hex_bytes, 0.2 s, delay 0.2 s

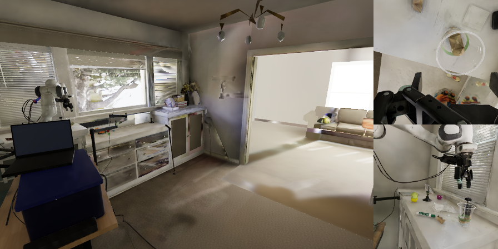R -1436 402 2220, 7 99 15, -90 0 43, 88. Camera 601, 0 25 97, 100 0 0

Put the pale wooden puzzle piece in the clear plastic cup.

7FB7FF803800800800003
